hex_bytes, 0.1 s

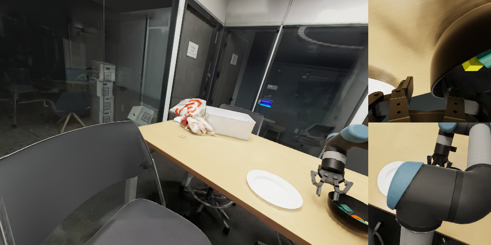R 676 380 488, -42 68 -60, 68 -20 -71, 38. Camera 442, 6 33 94, 98 -18 0

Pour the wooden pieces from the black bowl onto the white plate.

7FF8067FB800800800FF6
